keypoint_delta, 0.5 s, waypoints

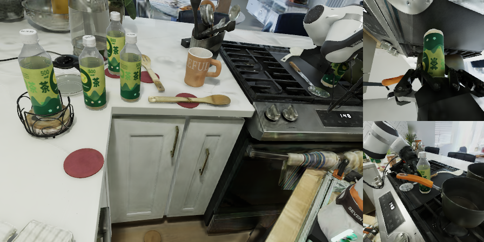R 746 331 913, 81 53 25, -30 1 95, 63. Camera 461, 10 63 77, 99 -15 0

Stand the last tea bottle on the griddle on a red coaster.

R496457498487500539512499462
